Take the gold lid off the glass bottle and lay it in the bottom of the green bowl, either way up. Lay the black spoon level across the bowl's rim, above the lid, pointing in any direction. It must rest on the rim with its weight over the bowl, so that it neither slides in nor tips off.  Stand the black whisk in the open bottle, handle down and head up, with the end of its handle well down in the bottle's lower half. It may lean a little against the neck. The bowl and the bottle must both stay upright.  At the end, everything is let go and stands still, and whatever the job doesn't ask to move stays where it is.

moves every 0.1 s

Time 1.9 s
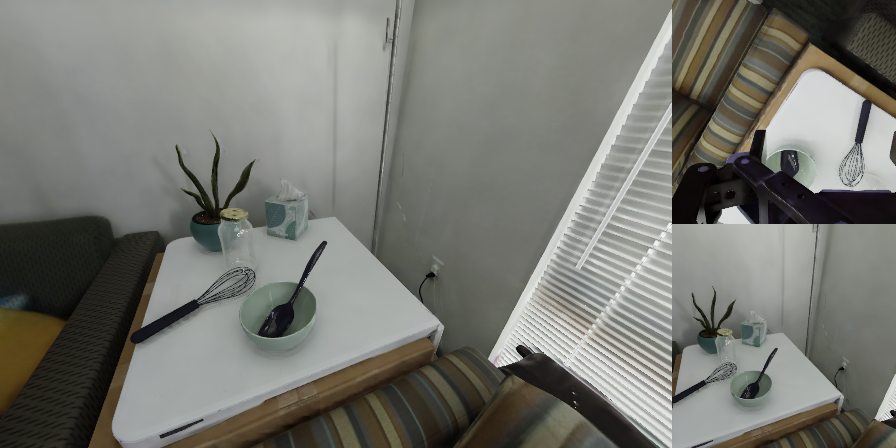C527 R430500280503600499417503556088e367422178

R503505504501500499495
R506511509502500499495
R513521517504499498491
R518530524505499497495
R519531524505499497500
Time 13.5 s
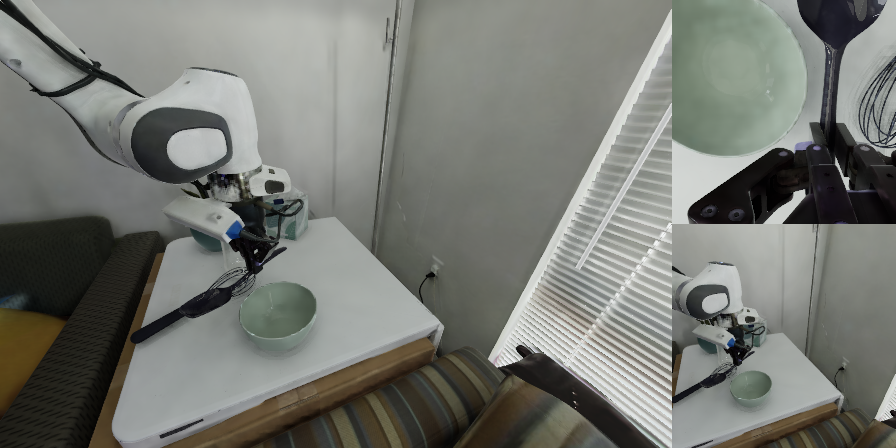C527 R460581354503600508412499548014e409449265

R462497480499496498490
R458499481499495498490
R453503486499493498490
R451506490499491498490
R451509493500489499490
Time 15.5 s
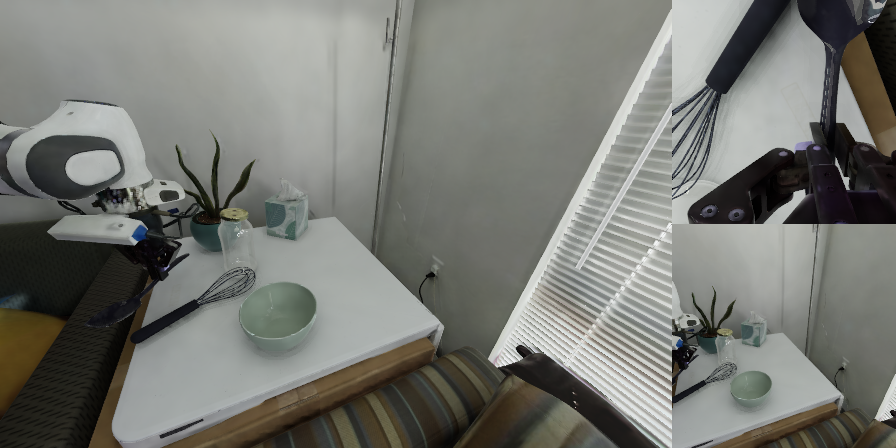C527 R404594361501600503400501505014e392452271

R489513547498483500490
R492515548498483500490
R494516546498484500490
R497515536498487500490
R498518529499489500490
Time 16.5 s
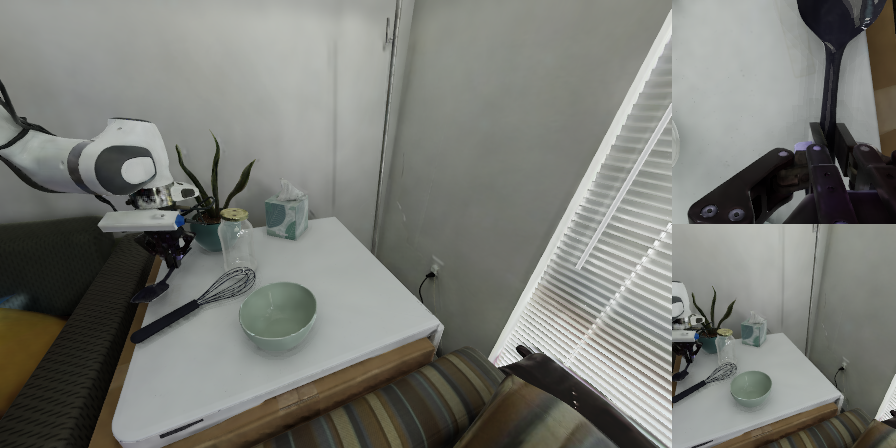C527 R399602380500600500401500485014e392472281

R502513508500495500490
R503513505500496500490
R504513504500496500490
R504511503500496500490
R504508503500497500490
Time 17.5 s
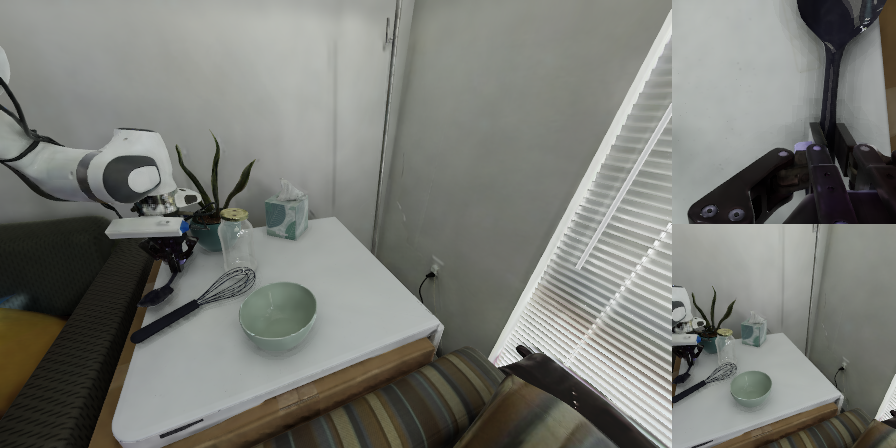C527 R399607382501600500402501483014e392476283

R503502501
R502502501
R502501500
hold
hold
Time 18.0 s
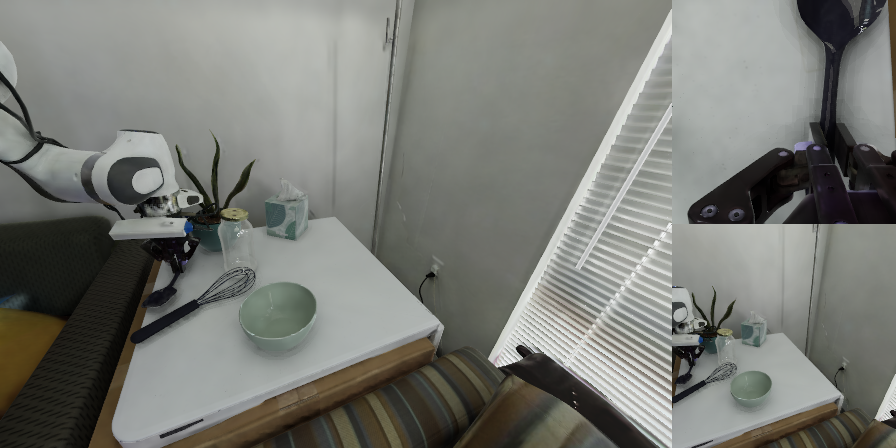C527 R400607382500600500402500481014e393477283

hold
hold
hold
hold
hold
R500500500500500499522
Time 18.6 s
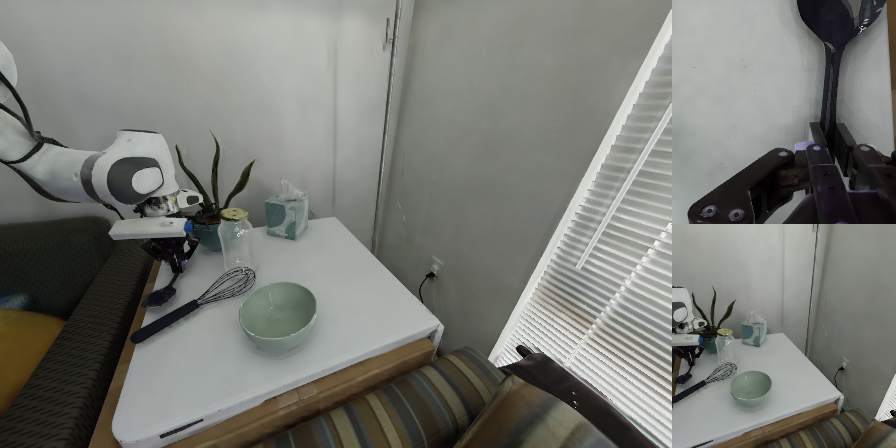C527 R399607382500600500402500481014e393477283

R500500500500500499522
R500500500500500499522
R500500500500500499520
R500500500500500499511
hold
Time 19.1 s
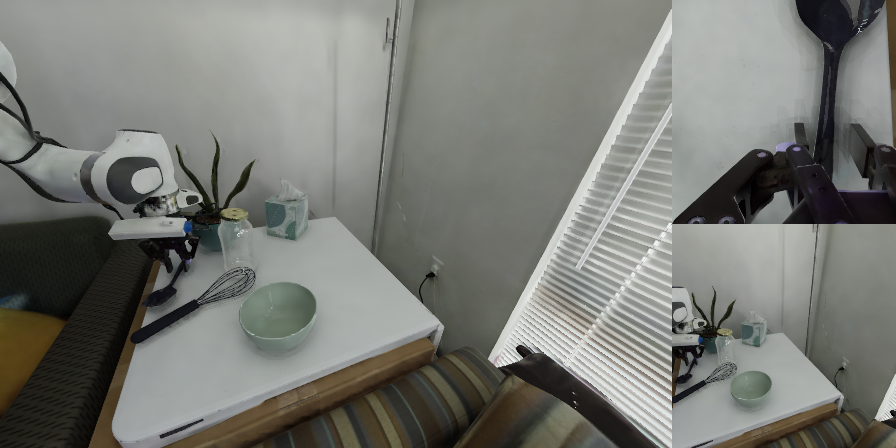C527 R399607382500600500402500480036e393477283

hold
hold
hold
hold
hold
hold
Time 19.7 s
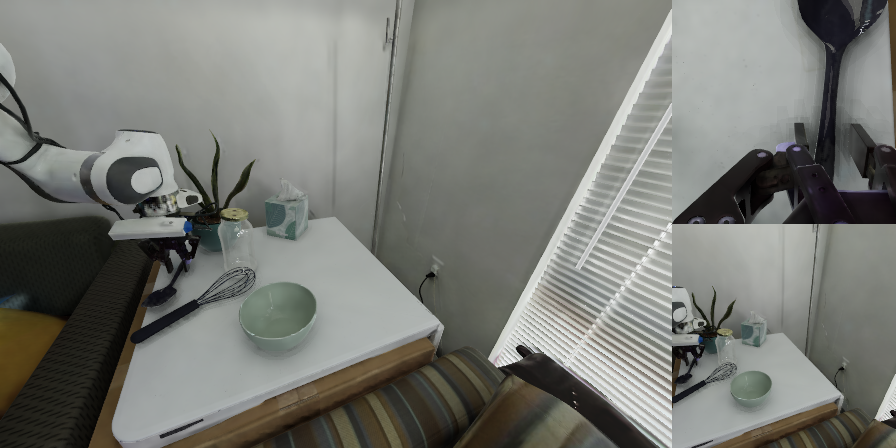C527 R400607382501600500402501480036e393477283

hold
R500492500
R501485499
R506470494502501501509
R511456488503501501509
R521445475506500502514
R529439463509500503507
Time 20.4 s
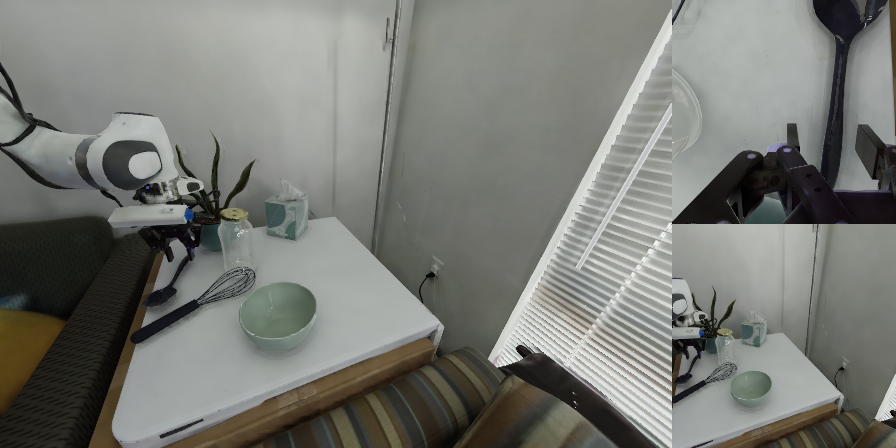C527 R404597383502600504402503481049e395469279

R535438452511498504513
R536439444512497506507
R534440444513497506514
R532441448513497506508
R532445465512497504516
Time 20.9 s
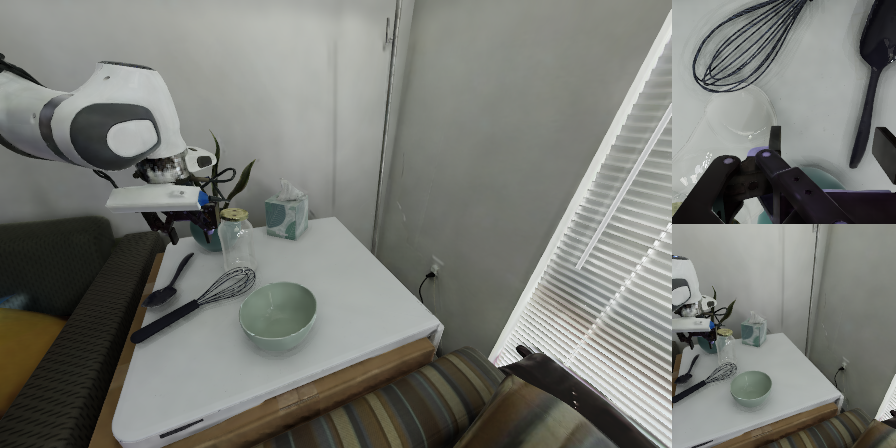C527 R421577371498598519402501482069e404448266

R532448483510496503509
R529457501509496503516
R525466515507497503509
R521473521506497503507
R513482520504497503500
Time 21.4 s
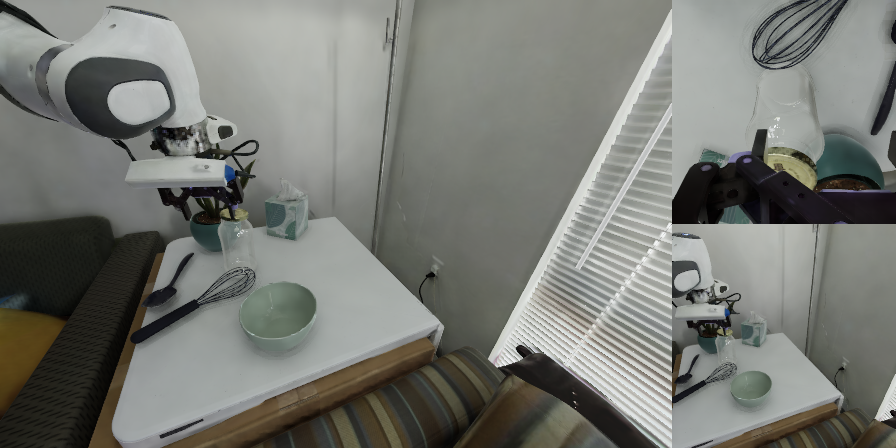C527 R435562373497596528402502482086e409442258

R512485521504497503500
R511489521503497503500
R511492521503497503500
R511493520503497503500
R509495518503497503500
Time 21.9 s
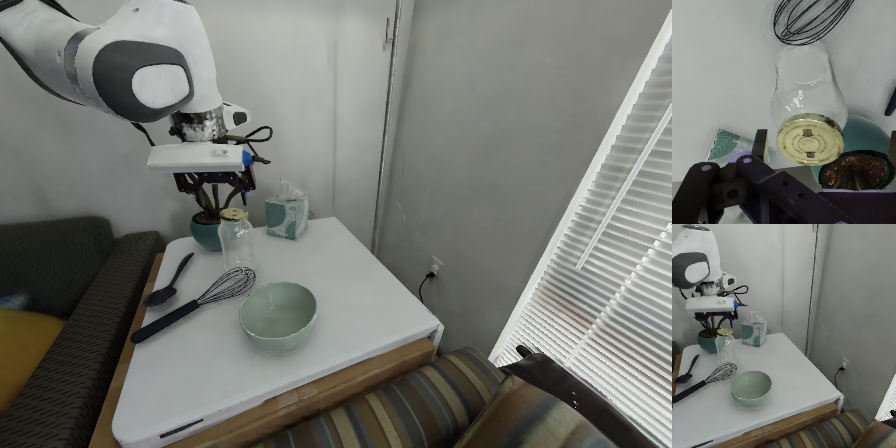C527 R440557378497595531402503481086e411443258

R506496515502497503500
R504497513502497503500
R503497512502497503500
R503497511502497503500
R504497511502497503500
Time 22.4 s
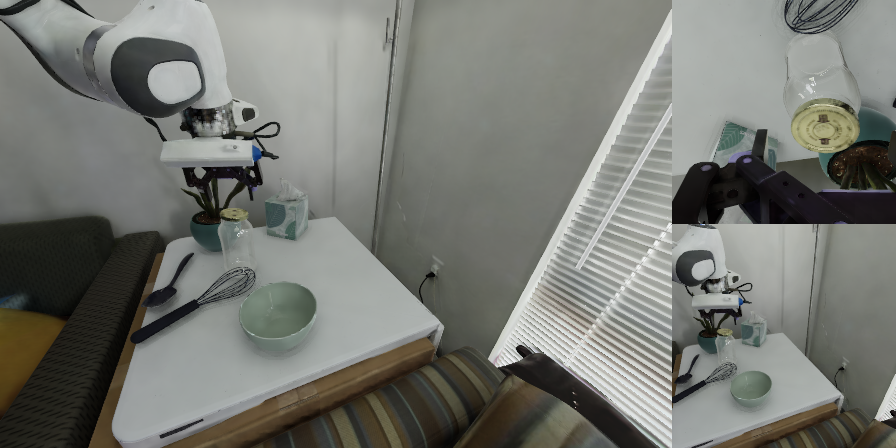C527 R443555382497595531402503481086e412445260

R504497511502497503500
R502498509502497503500
R500500507502497503500
R498501505502497503500
R497501504502497503500
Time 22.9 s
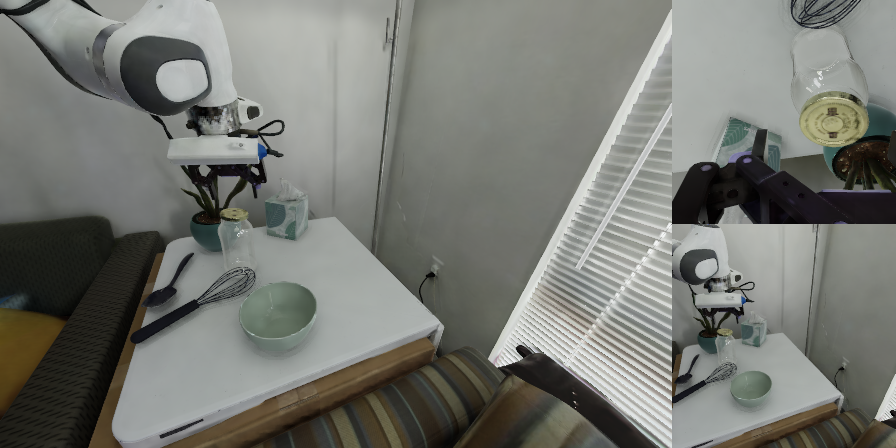C527 R444555383497595532402503481086e413446260

R497501504502497503500
R497500504502497503500
R498500503501498502500
R499500502
hold
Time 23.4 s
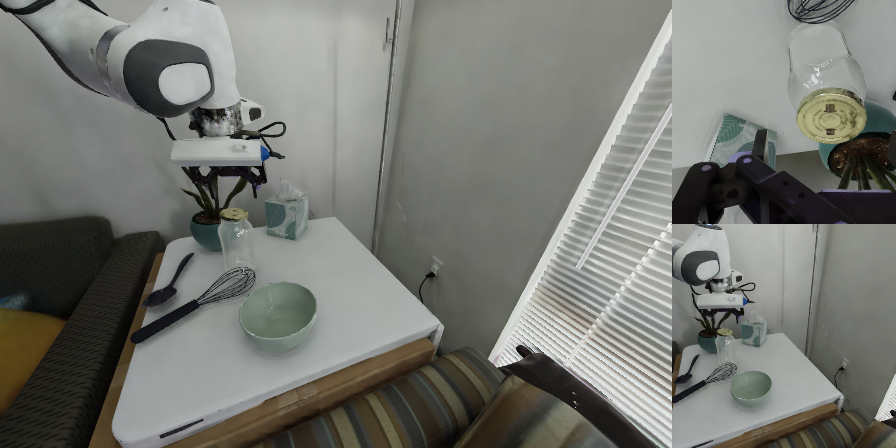C527 R444555384494594533402501479086e414447260

hold
hold
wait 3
R497507503
R494514506
R491522510
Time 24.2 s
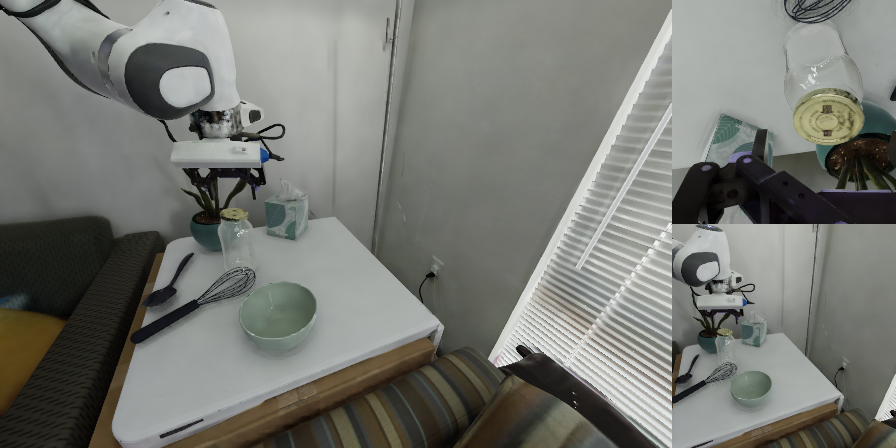C527 R442556384493594532402500478086e414448261

R491525513
R492525514
R496521514
R499517513502502498500
R502513511502502498500
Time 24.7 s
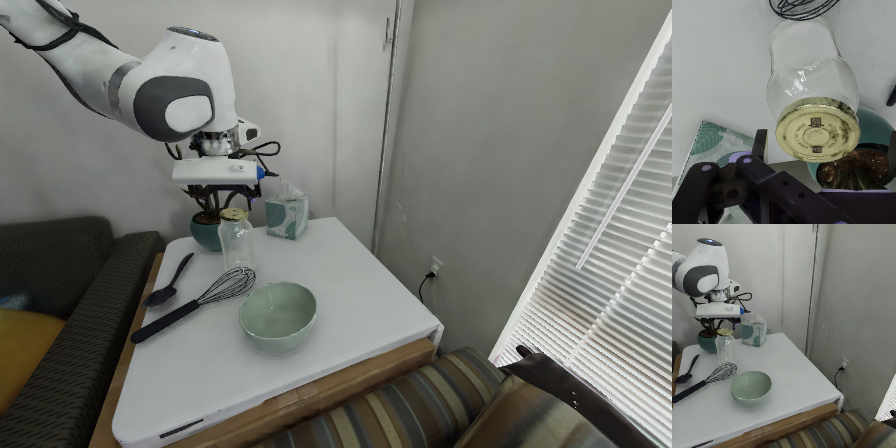C527 R438564387491594532403498477086e414453265

R503511509502502498500
R503510508501502497500
R502509508501502497500
R502509509501502497500
R503508508501502497500
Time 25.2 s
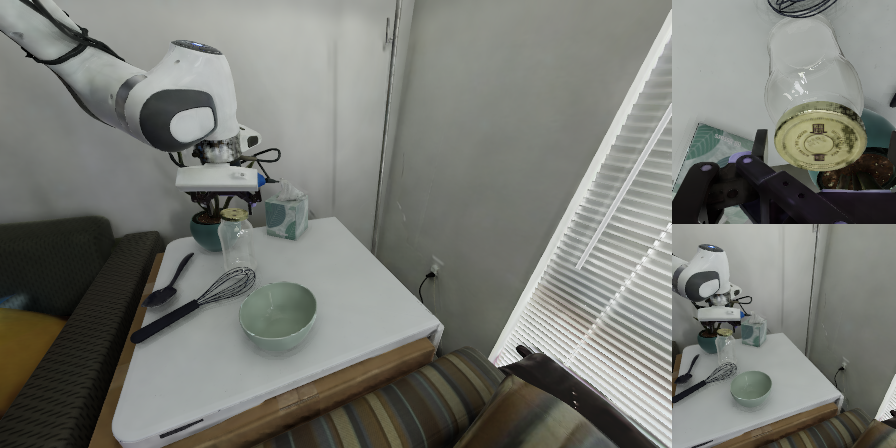C527 R438568389490594532403497477086e415456266

R504506506501502497500
R505504505501502497500
R505502504501502497500
R505501504501502496500
R505501504501502496500
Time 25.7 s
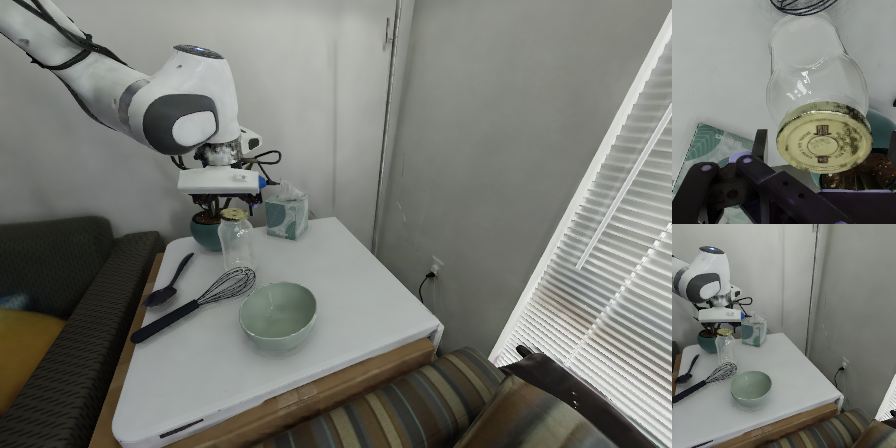C527 R438569390491594533403498477086e415457267

R503501503501502497500
R501501501
hold
R501501499
R501500498
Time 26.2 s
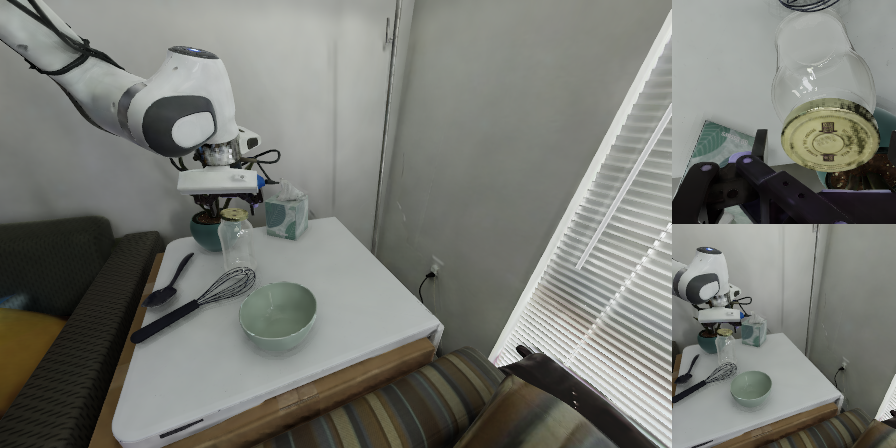C527 R439569391493594533402501479086e414457268

hold
hold
hold
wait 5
R500500499500500500460
R500499499500500500460
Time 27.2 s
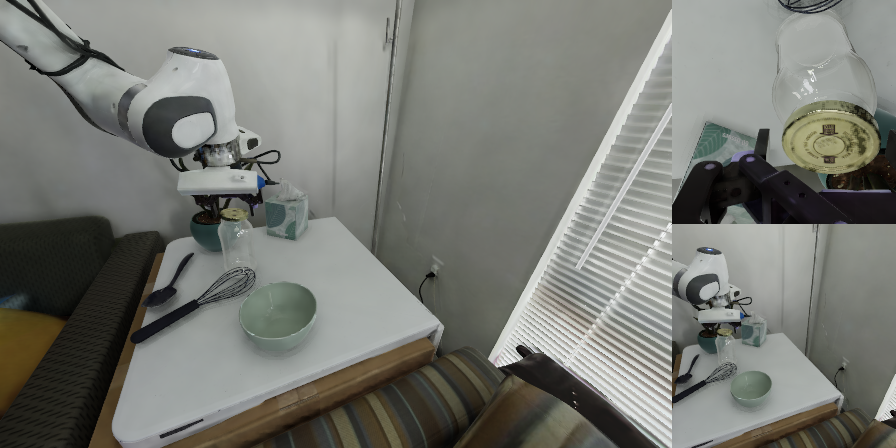C527 R439569390493594533402501479079e414457268

R500499499500500500460
R500499499500500500460
R500499499500500500460
R500499499500500500460
R500499499500500500460
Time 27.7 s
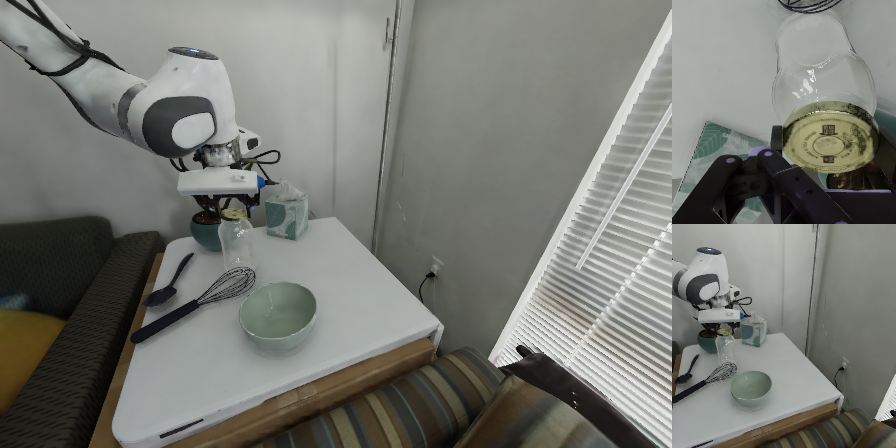C527 R439569390493594533402501479066e414457267

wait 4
R500492499
R500486498
R505474492499500500490
R510465484497500500490
R516465473496500500490
R520467465495499500490
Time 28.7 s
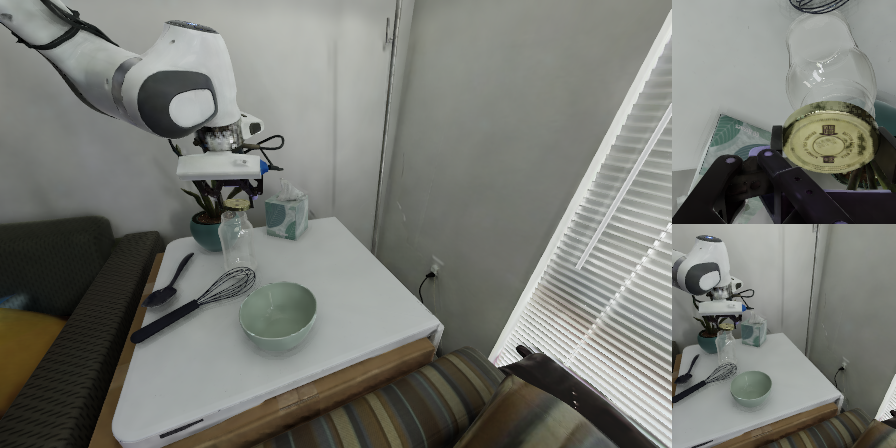C527 R443560388495594533402502480066e414452264

R520474462494499501490
R520479460494498501490
R520482459494497500490
R519484460495497500490
R520489459494496500490
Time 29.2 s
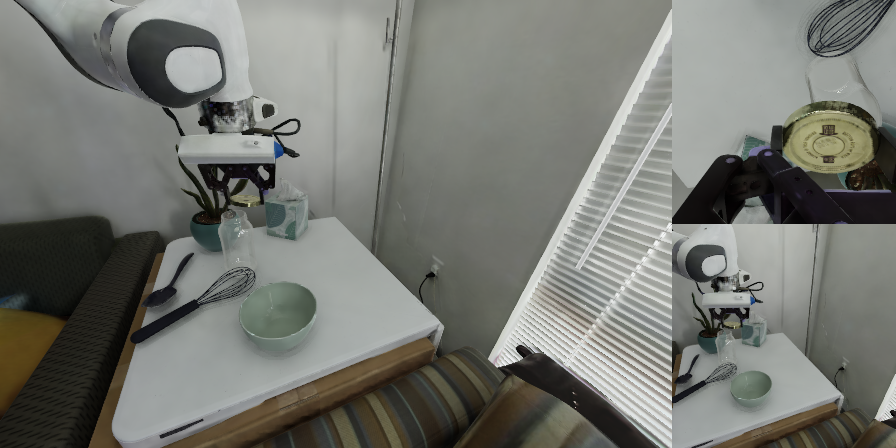C527 R453553374497596528402502482066e415444256

R521494457494496500490
R518498462495496501490
R518508464495497500490
R518517466495497500490
R517521469496497500490
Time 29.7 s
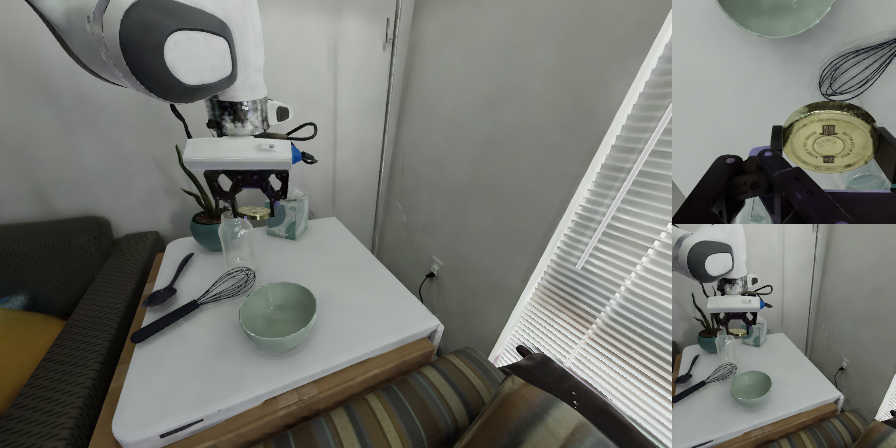C527 R462555360497598522402501482066e417440251

R518526470496496500490
R520528472497496500490
R521530474497497499490
R522533476498497499490
R522536478498497499490
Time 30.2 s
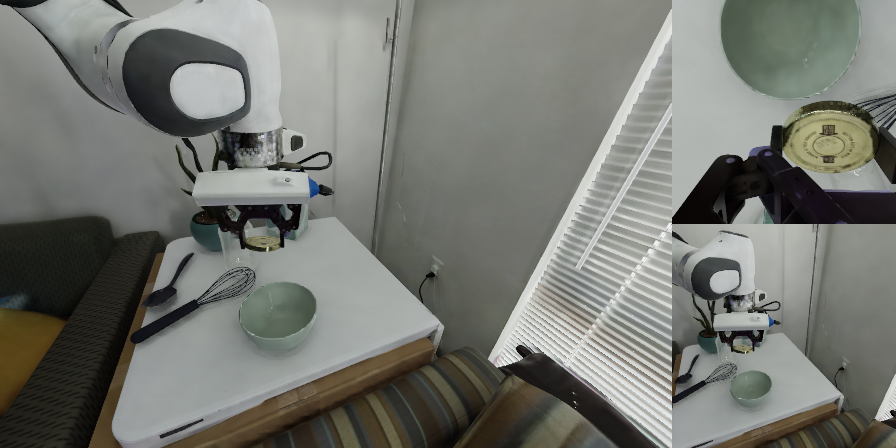C527 R469565347497599516402500482066e420441249

R521537481498496499490
R516528489499496499490
R514526494499497499490
R511523498500497500490
R510522499500497500490
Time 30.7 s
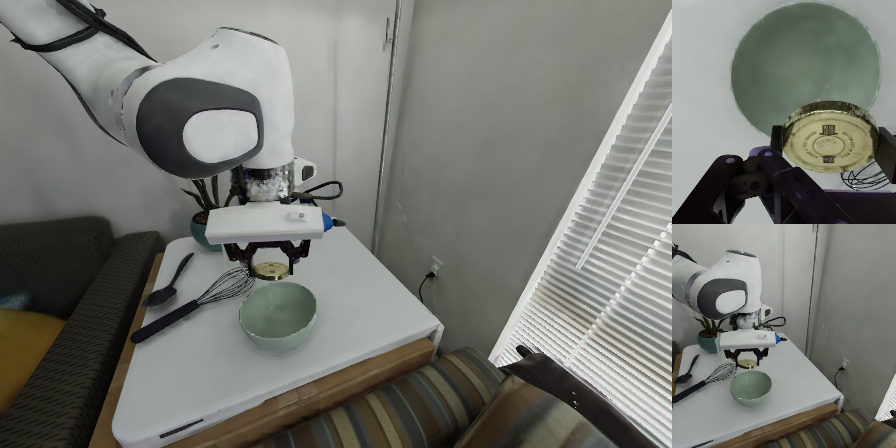C527 R474574341497599514402500482066e423443250

R510521499500497500490
R510520500500497499490
R509517501500497499490
R507515503501497499490
R506514505501497500490
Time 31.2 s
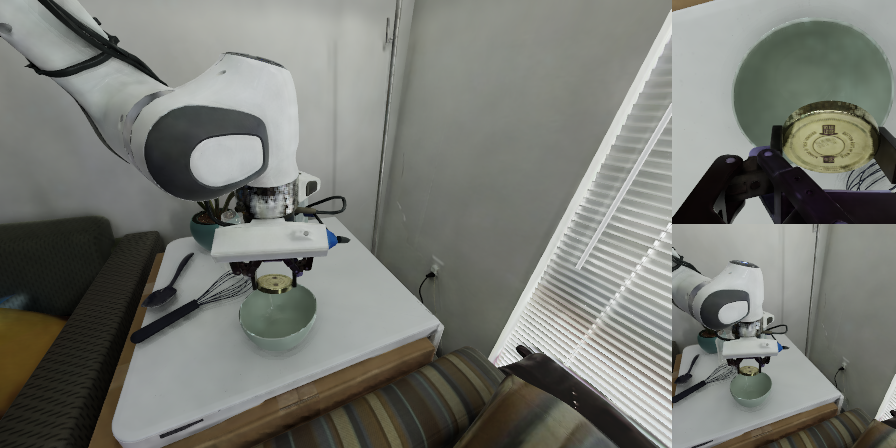C527 R475579338498599513402500482066e425446251

R506514505501497500490
R506515505501497500490
R506513506501497500490
R506511506501497499490
R506508507501497499490
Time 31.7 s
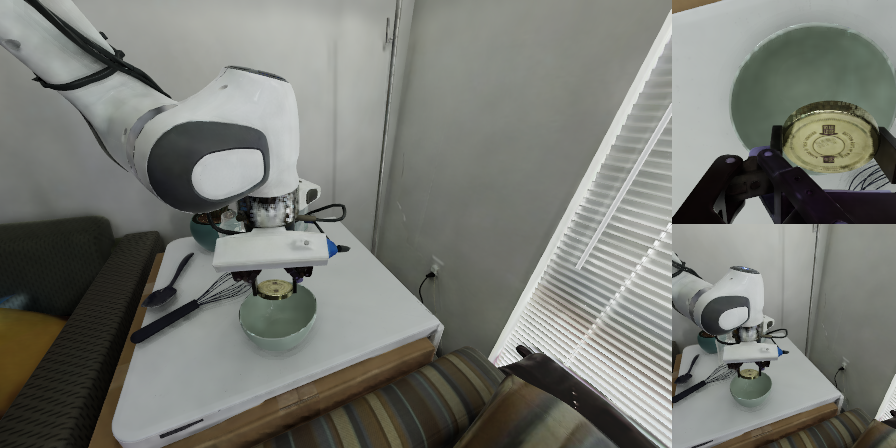C527 R475582338498599513402500482066e426447251

R506506507501497499490
R505506507500497500490
R505506507500497500490
R505505507
R504504506
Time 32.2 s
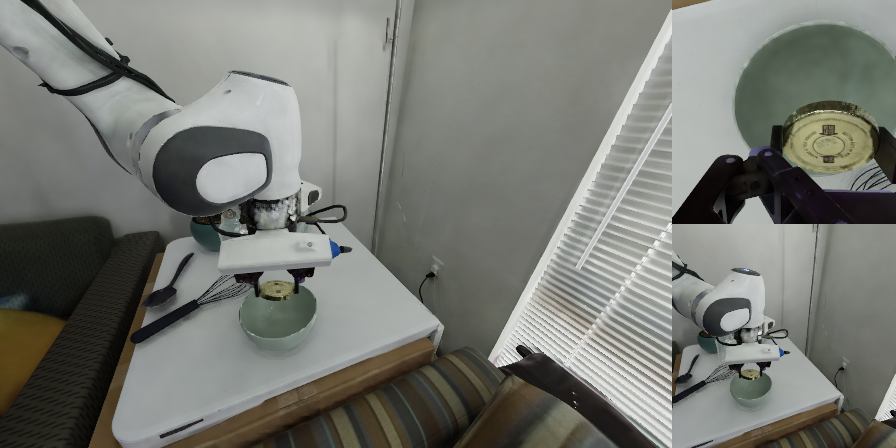C527 R476583339498599513402501480066e426448252

R502503505
R501501503
hold
R498498500
R498498498
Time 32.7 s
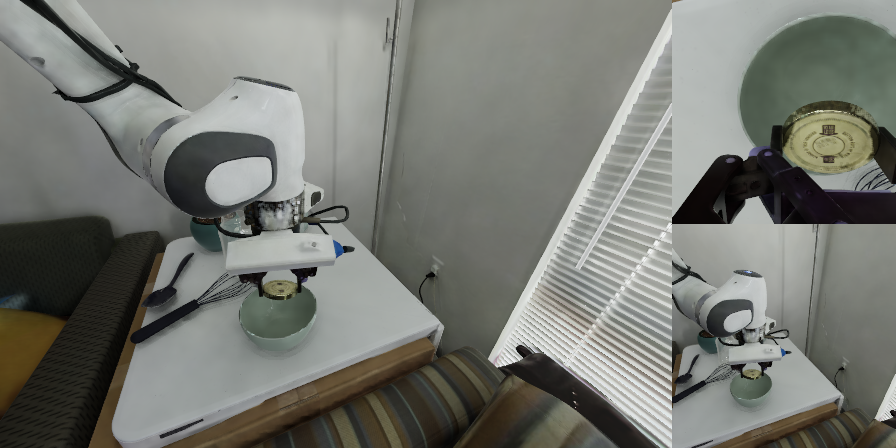C527 R477584340498599513402501479066e427450253

R498498498
R499499498
R499498498
R499498498
R499498499
R499498499
R499498499
R499498499
R499498499
R499498499
R499498499
R499499499
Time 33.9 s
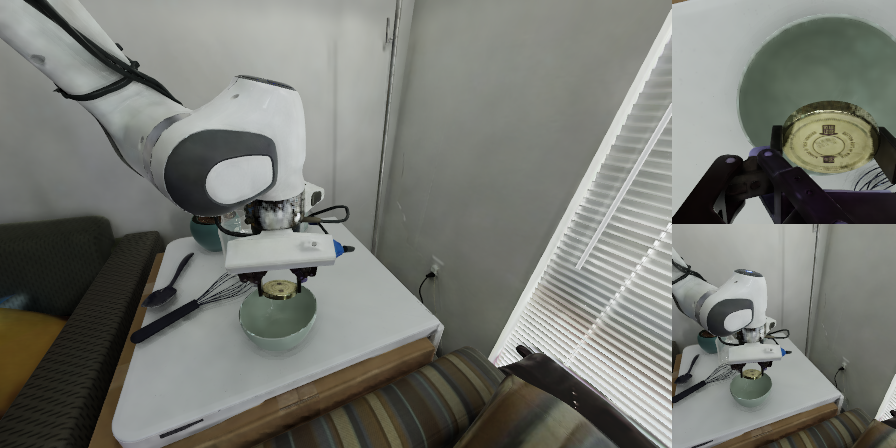C527 R477583340497599513402500479066e427450253

hold
R499500499
R499500499
R498511498
R498521498
R499533498
R501541501
R503543504
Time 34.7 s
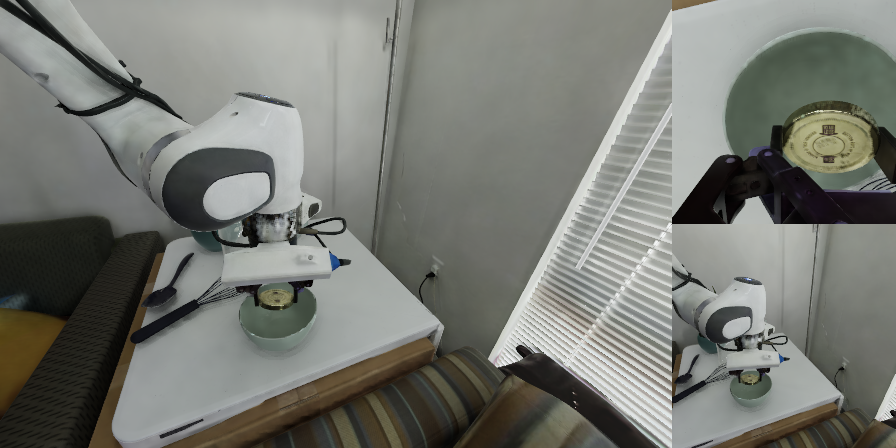C527 R475589337496599511402498479066e428451254

R504540506
R505534508502499498490
R507528510502499498490
R508523511502499497490
R509520511502499497490
